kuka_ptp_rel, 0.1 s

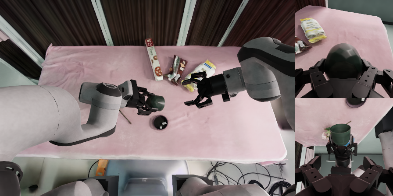R joints 13 -9 -34 -143 51 99 -1, 397 -196 264, -2 88 -48, -100 -2 1, 85. L joints 24 3 -48 -146 -94 136 90, 402 -67 161, 8 -82 -56, -98 -15 9, 69. Camera 119 -53 857, 40 2 -91, -2 -100 -3

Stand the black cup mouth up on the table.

R: PTP_REL {A1 -0.53, A2 3.39, A3 0.19, A4 0.98, A5 3.27, A6 -3.54, A7 -2.04}
L: PTP_REL {A1 1.05, A2 2.30, A3 1.12, A4 0.86, A5 0.62, A6 -3.66, A7 2.68}
L: GRIP(28.5)
